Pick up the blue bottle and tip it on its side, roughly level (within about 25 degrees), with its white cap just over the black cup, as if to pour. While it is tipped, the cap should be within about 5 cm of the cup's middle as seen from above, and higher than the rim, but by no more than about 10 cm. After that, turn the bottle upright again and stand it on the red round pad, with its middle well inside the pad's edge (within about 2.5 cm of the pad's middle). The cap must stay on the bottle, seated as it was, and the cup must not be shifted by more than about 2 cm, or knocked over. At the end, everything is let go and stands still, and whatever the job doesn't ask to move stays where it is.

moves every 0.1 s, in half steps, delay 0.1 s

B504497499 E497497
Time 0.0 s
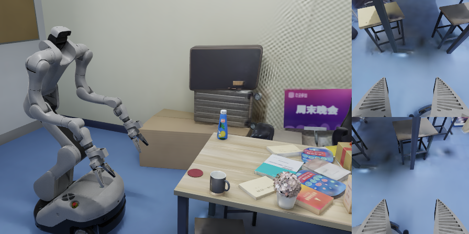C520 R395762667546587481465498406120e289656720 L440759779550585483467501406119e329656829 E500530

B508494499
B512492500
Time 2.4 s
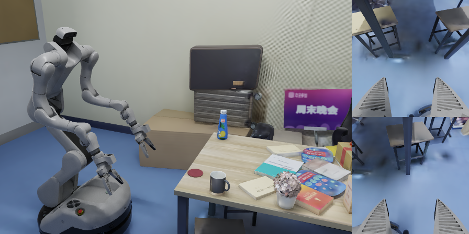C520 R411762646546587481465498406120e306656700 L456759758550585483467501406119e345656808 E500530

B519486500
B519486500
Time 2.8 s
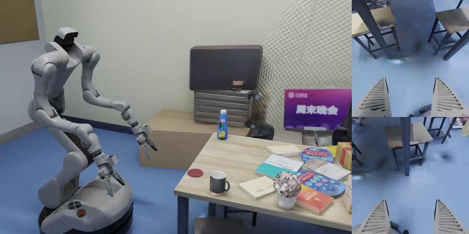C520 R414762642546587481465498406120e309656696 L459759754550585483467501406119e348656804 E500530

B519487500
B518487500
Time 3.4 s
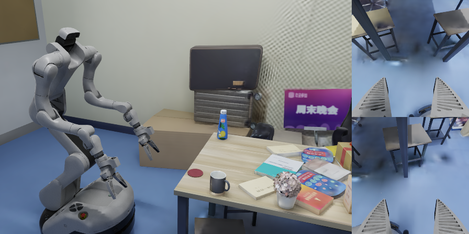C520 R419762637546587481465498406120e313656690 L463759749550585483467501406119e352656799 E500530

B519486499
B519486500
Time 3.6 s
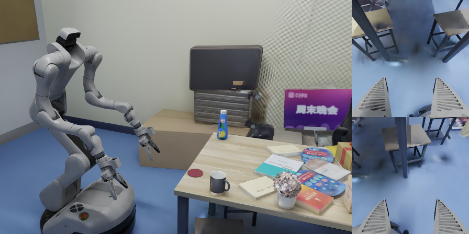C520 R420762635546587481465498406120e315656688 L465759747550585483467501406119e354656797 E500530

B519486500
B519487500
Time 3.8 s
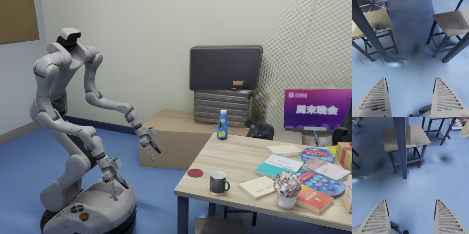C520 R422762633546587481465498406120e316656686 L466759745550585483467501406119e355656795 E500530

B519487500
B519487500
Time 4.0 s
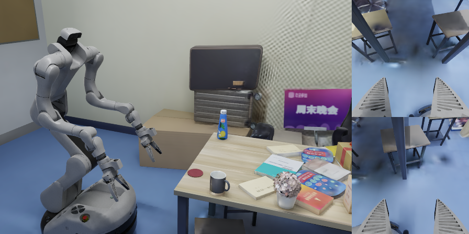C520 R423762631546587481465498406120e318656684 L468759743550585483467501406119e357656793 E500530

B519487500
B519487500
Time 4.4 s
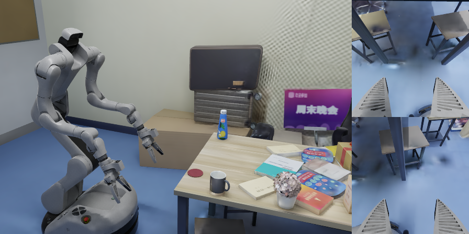C520 R426762627546587481465498406120e321656680 L471759739550585483467501406119e360656789 E500530

B518486500
B518486500
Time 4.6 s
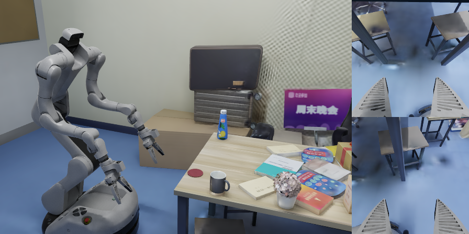C520 R428762625546587481465498406120e322656678 L472759737550585483467501406119e361656787 E500530

B518487500
B519487500
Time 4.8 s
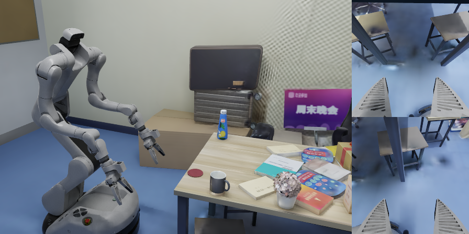C520 R429762623546587481465498406120e324656676 L474759735550585483467501406119e363656785 E500530

B519487500
B519487500
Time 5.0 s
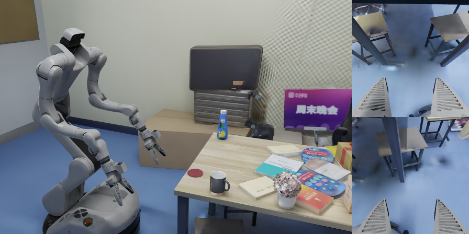C520 R431762621546587481465498406120e325656674 L475759733550585483467501406119e364656783 E500530

B519487500
B519487500
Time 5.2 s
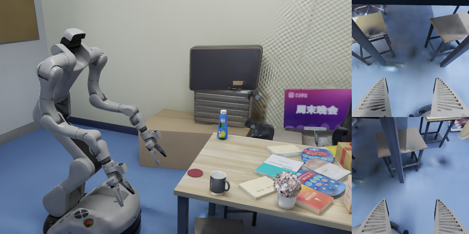C520 R432762619546587481465498406120e327656672 L477759731550585483467501406119e366656781 E500530

B519487500
B519486500
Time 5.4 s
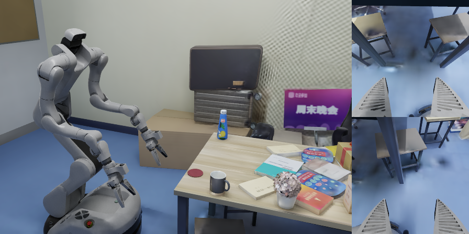C520 R434762617546587481465498406120e328656670 L478759729550585483467501406119e367656779 E500530

B519486500
B519486500
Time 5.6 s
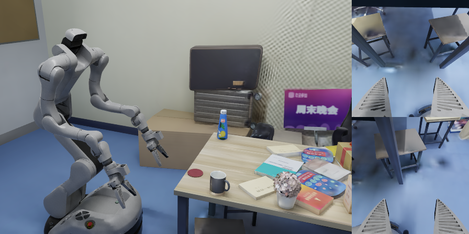C520 R436762614546587481465498406120e330656668 L480759727550585483467501406119e369656777 E500530

B519487500
B519487500
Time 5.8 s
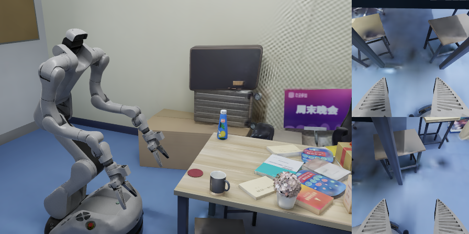C520 R437762613546587481465498406120e331656666 L481759725550585483467501406119e370656775 E500530

B519487500
B518487500
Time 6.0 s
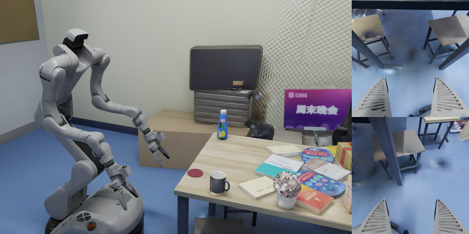C520 R438762611546587481465498406120e333656664 L483759723550585483467501406119e372656773 E500530

B518486500
B518486500
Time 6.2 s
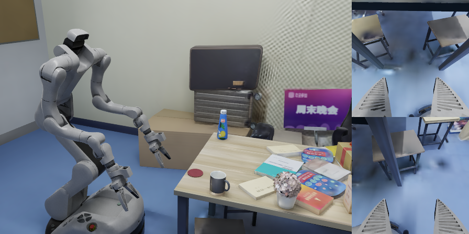C520 R440762609546587481465498406120e334656663 L484759721550585483467501406119e373656771 E500530

B519487500
B519487500
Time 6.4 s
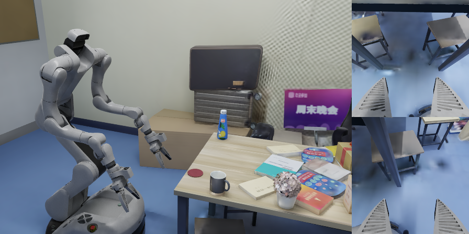C520 R441762607546587481465498406120e336656661 L486759719550585483467501406119e375656769 E500530

B519487500
B519487500
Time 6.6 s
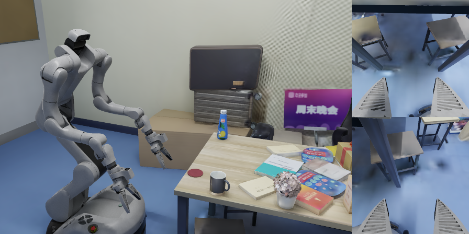C520 R443762605546587481465498406120e337656659 L487759717550585483467501406119e376656767 E500530

B519487500
B519487500
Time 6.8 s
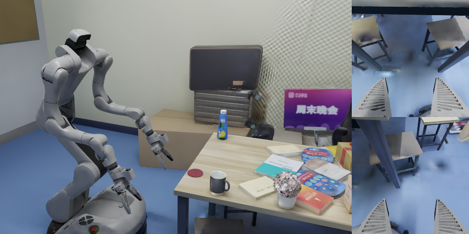C520 R444762603546587481465498406120e339656657 L489759715550585483467501406119e378656765 E500530

B519486500
B519486500
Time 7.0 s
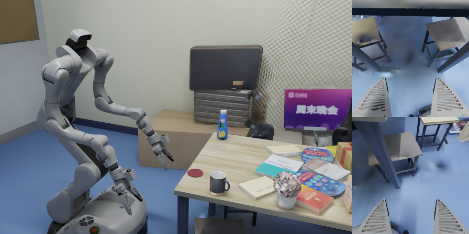C520 R446762601546587481465498406120e341656654 L491759713550585483467501406119e380656763 E500530

B519486500
B519486500
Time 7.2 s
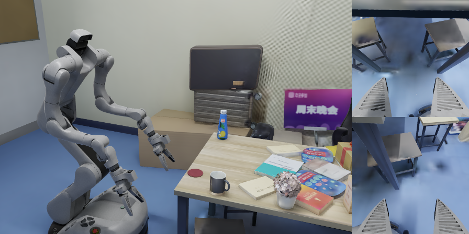C520 R447762599546587481465498406120e342656653 L492759711550585483467501406119e381656761 E500530

B519487500
B519487500
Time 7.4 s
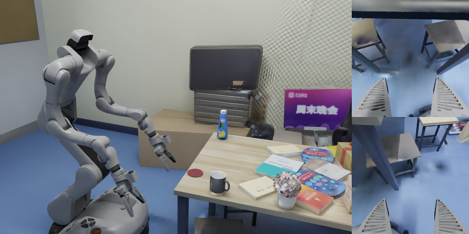C520 R449762597546587481465498406119e343656651 L493759709550585483467501406119e382656759 E500530

B519487500
B519487500
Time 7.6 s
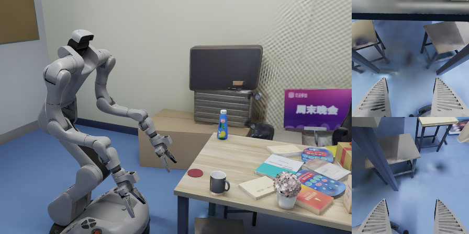C520 R450762595546587481465498406119e345656649 L495759707550585483467501406119e384656757 E500530

B518487500
B518487500
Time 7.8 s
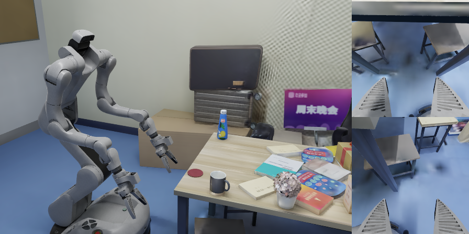C520 R452762593546587481465498406119e346656647 L496759706550585483467501406119e385656756 E500530

B518487500
B519487500
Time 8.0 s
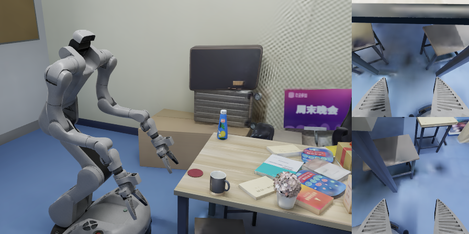C520 R453762592546587481465498406119e348656645 L498759704550585483467501406119e387656754 E500530

B519486500
B519486500
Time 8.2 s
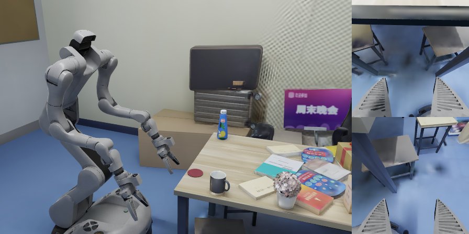C520 R455762590546587481465498406119e349656643 L499759702550585483467501406119e388656752 E500530

B519486500
B519487500
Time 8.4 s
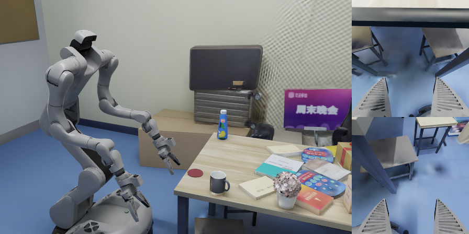C520 R456762588546587481465498406119e351656641 L501759700550585483467501406119e390656750 E500530

B519487500
B519487500
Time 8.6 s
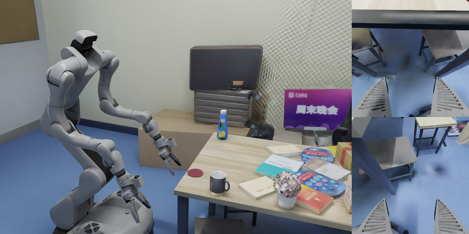C520 R458762586546587481465498406119e352656639 L502759698550585483467501406119e391656748 E500530

B515489500
B510492500
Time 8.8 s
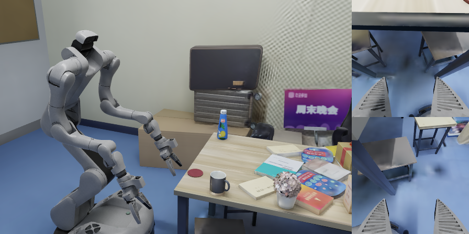C520 R459762584546587481465498406119e354656637 L504759696550585483467501406119e393656746 E500530

B507495500
B504497500
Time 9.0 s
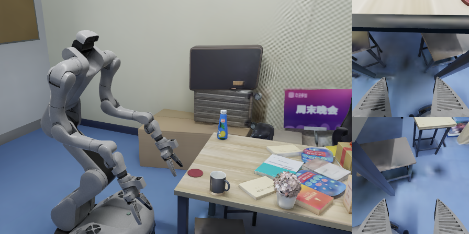C520 R460762583546587481465498406119e354656636 L504759695550585483467501406119e394656745 E500530

hold
hold
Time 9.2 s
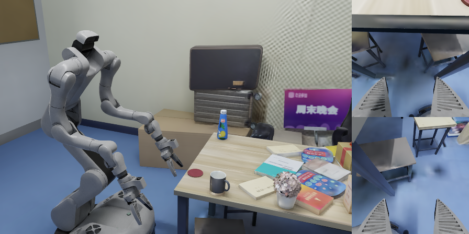C520 R460762583546587481465498406119e354656636 L505759695550585483467501406119e393656745 E500530

hold
L509484514501498496500
L516468528499494492500
L532446561499488485500
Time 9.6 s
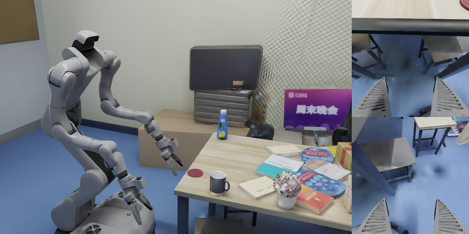C520 R460762583546587481465498406119e355656636 L506755697553584484469502405119e392656746 E500530

L541428579497486480500
L548422589498486477500
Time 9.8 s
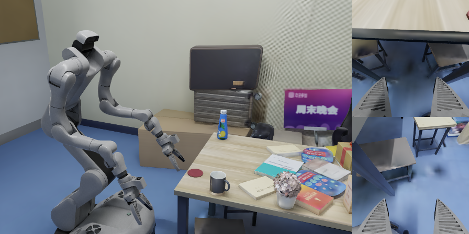C520 R460762583546587481465498406119e355656636 L513746708561578487475504403119e387655749 E500530

L550424595498486477500
L555426595498484477500
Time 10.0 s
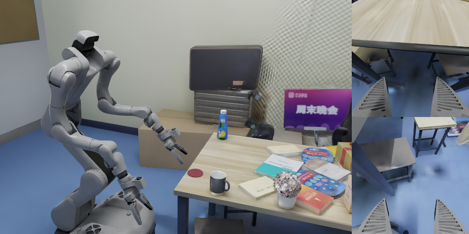C520 R460762583546587481465498406119e355656636 L517740716566574490480505402119e385654751 E500530

L557428596498484477500
L564432596496484478500
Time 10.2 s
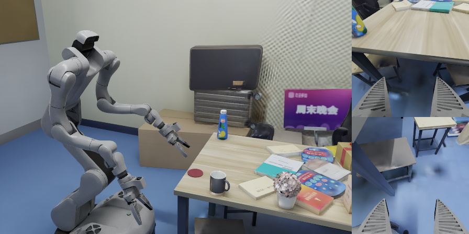C520 R460762583546587481465498406119e355656636 L523732727573568494486506401119e383653753 E500530

L566434596496486478500
L571436594498486475500
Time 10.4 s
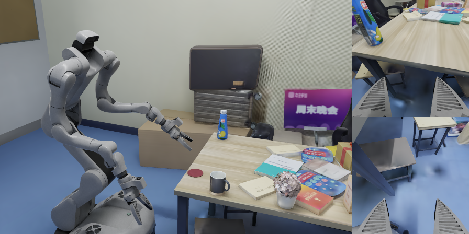C520 R460762583546587481465498406119e355656636 L532724740579561499494506400119e382653754 E500530

L578438595497484473500
L585444591496482472500
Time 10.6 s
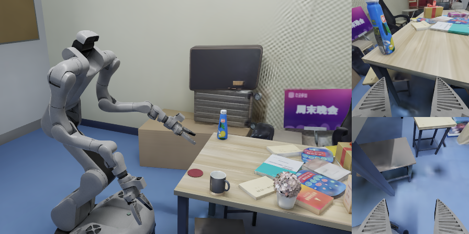C520 R460762583546587481465498406119e355656636 L539718750585553503501505400119e384653754 E500530

L592446586498480469500
L588458569498480471500
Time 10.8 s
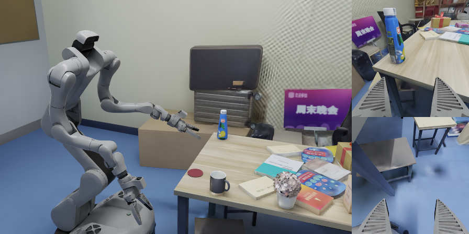C520 R460762583546587481465498406119e355656636 L548714759589544509508504400119e389654753 E500530

L583468553496482472500
L562480531496486478500
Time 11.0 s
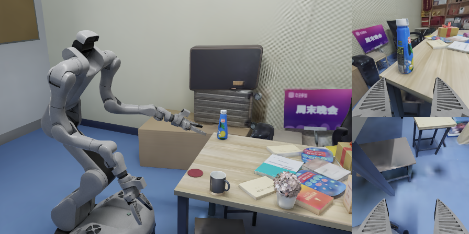C520 R460762583546587481465498406119e355656636 L554712763592537513513503401119e393655752 E500530

L546488516498488484500
L525492506499494492500
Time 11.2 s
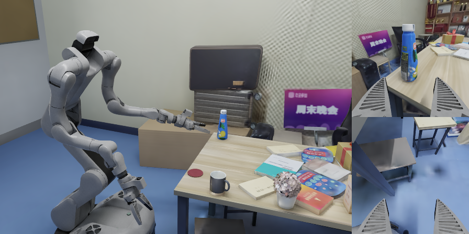C520 R460762583546587481465498406119e355656636 L559711765593532517518501402119e397655750 E500530

L510494503
L503496503
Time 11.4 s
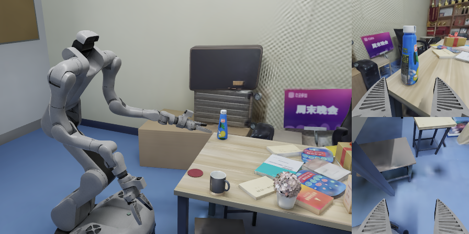C520 R460762583546587481465498406119e355656636 L560711765593531517518501402119e398656749 E500530

L503496501
hold
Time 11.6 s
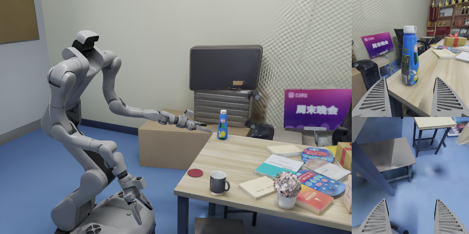C520 R460762583546587481465498406119e355656636 L560710765593531517518501402119e399655749 E500530

hold
L519500506
L537504508
L575506514
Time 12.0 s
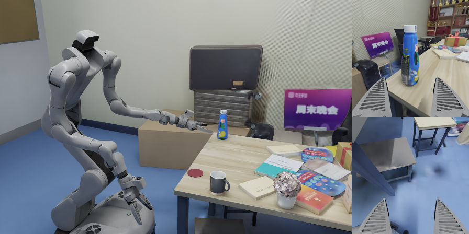C520 R460762583546587481465498406119e355656636 L563712766593531518518501402119e403655750 E500530

L605506520
L607496519
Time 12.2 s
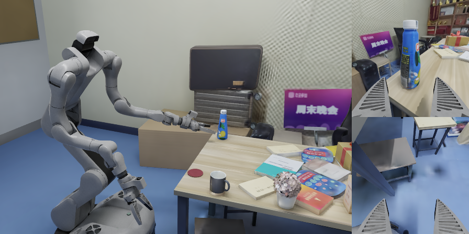C520 R460762583546587481465498406119e355656636 L572714768593532517518500402119e412653750 E500530

L595488517
L570488513
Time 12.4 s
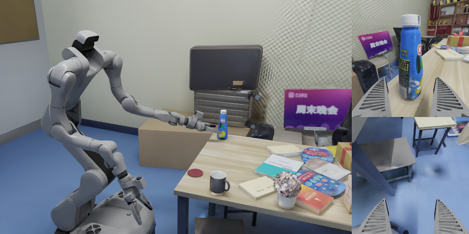C520 R460762583546587481465498406119e355656636 L581715770593532517518500402119e423651751 E500530

L554486508
L535492503
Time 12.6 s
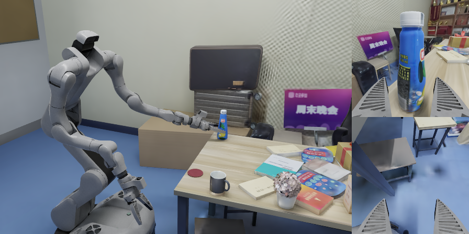C520 R460762583546587481465498406119e355656636 L586714771593531518519500402119e429648752 E500530

L527492499
L514496497
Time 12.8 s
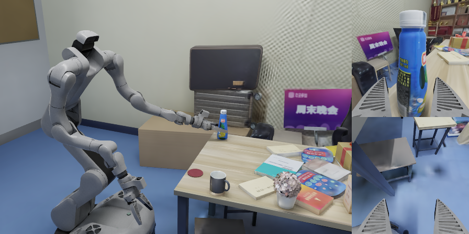C520 R460762583546587481465498406119e355656636 L589714772593531518519500402119e433646752 E500530

L508494497
L502498495
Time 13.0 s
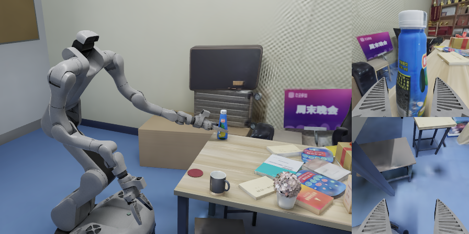C520 R460762583546587481465498406119e355656636 L589713772593531518519500402119e434646752 E500530

L502500495
L501500496
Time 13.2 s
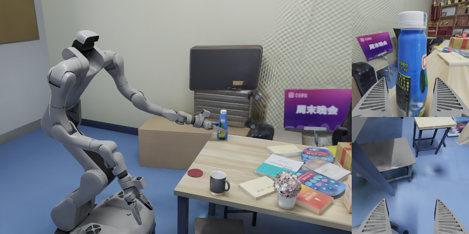C520 R460762583546587481465498406119e355656636 L589713772593531518519500402119e434645752 E500530

L501498496
hold
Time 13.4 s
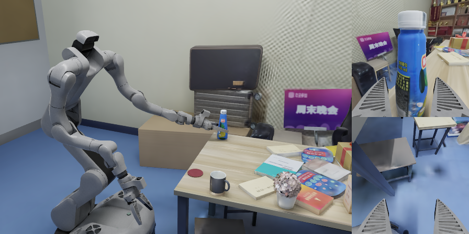C520 R460762583546587481465498406119e355656636 L590712771594531518518500402119e434645752 E500530

L497504499
L497504499
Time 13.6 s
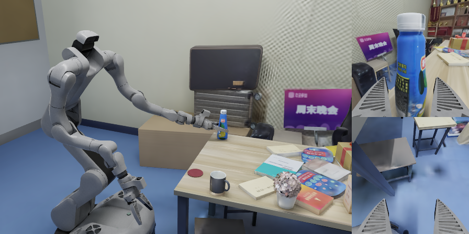C520 R460762583546587481465498406119e355656636 L589713771594531517518501402119e434645752 E500530

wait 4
L500500500500500500460
L500500500500500500460
